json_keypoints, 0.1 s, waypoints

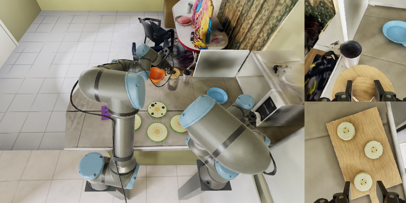R 250 -455 54, -3 -17 -98, -99 17 0, 41. L 631 -113 187, 21 -67 -71, -95 -30 0, 34. Camera -191 47 997, 57 -2 -82, -1 -100 1
{"right": {"points": [253.4, -434.0, 172.4, 280.2, -459.9, 54.3, 219.8, -449.4, 54.2]}, "left": {"points": [605.4, -32.1, 271.9, 605.2, -121.1, 187.0, 656.8, -104.8, 187.0]}}

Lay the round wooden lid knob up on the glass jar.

{"right": {"points": [253.8, -434.7, 172.5, 280.4, -460.5, 54.3, 219.7, -450.0, 54.3]}, "left": {"points": [609.0, -42.4, 266.4, 624.8, -127.0, 182.2, 643.8, -120.8, 182.0]}}
